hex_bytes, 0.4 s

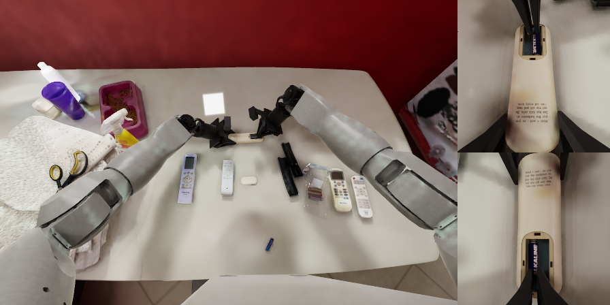R 121 778 453, -49 86 -17, -6 16 98, 4. L 14 798 448, 82 57 7, 5 5 -100, 44. Base. Head 0 65. Camera 810, 0 90 43, 100 0 0

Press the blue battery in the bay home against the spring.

7DE7E883E81A7F681EF35800800800800800800FFF800800800800800
